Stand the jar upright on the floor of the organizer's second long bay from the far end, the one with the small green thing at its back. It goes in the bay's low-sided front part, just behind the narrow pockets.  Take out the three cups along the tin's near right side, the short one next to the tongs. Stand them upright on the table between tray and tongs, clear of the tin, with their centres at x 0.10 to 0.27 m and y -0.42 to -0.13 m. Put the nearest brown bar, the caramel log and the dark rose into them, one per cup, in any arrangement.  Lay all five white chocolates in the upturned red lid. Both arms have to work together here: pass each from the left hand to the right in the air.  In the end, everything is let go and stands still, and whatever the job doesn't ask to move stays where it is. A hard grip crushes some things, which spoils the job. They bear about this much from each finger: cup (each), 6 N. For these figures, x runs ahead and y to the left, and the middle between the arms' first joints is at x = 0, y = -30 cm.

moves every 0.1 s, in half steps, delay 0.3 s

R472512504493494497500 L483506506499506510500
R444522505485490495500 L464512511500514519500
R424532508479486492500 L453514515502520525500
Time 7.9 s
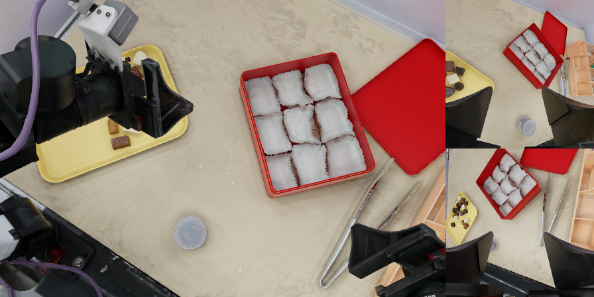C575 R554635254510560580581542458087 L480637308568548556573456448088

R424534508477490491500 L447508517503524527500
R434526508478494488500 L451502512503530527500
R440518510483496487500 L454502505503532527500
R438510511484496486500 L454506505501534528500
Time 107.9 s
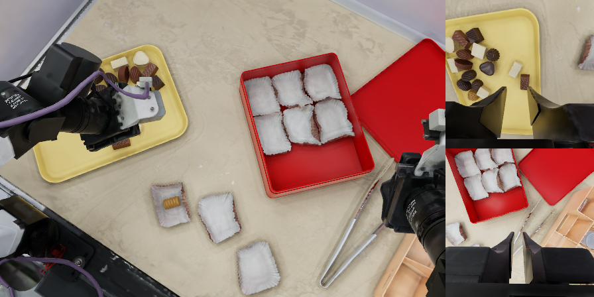C575 R561642274505572569600500493013 L452675307541588525528514405037

hold
L499514498492500505500
L498532497485500510500
L496540493480500513500
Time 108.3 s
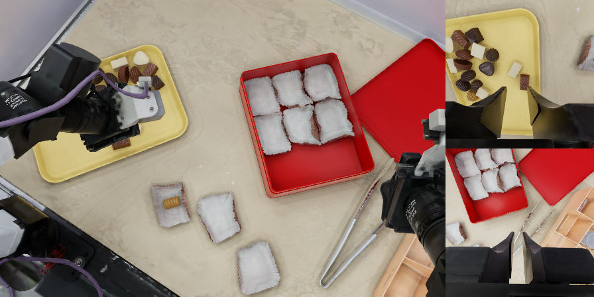C575 R561642274505572569600500493013 L452676307542587524528513405037

L494538494481498512500
L495526496486500509500
L496520498490500506500
L499512498492500505500
L500510500493500504500
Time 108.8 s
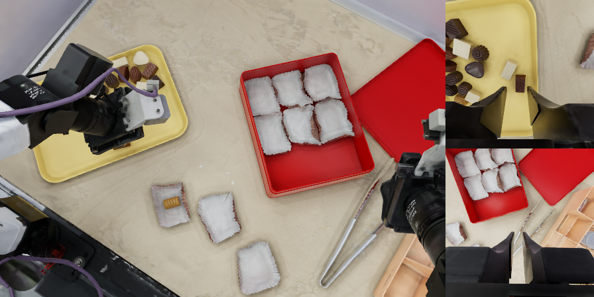C575 R561642274505572569600500493013 L451682306536592516528505404037

L499510498493500504500
L500508500493500504500
L499510498493500504500
L499512498493500504500
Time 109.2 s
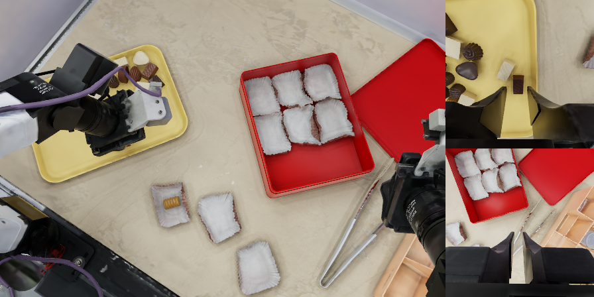C575 R561642274505572569600500493013 L451685305534593511528502404037

L500508500495500503500
L500504500
hold
hold
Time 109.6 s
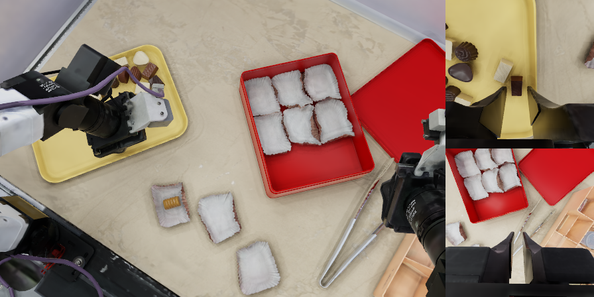C575 R561642274505572569600500493013 L450687304532594509528499404038

hold
L501498502498500501477
L501498502498500501477
L501498502498500501483
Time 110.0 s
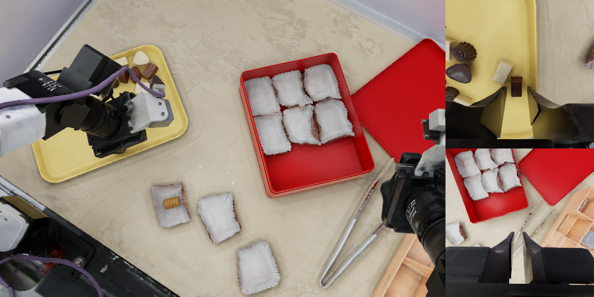C575 R561642274505572569600500493013 L450688304532595508528499404038

L501496502
L501496502
L501496502
L500466500500500500506
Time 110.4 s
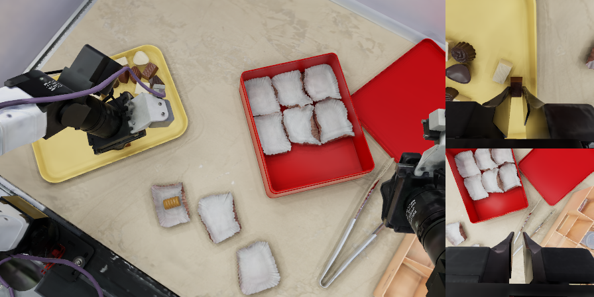C575 R561642274505572569600500493013 L450688304531595507528498404020

L499436498
L500412496
L499402491
L510416470
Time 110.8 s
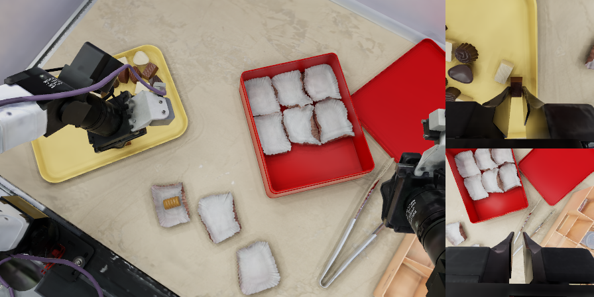C575 R561642274505572569600500493013 L451686305531595507528498404020

L520432452493500504500
L538460433492498505500
L551478428494496506500
L556490432497490507500
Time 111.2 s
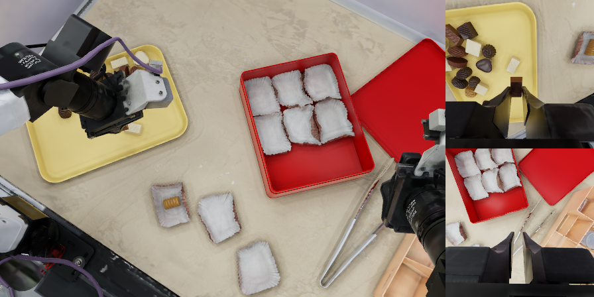C575 R561642274505572569600500493013 L453672307533594510527501404020

L559494439500486504500
L561494447502484503500
L567496453504484502500
L551498472506484501500
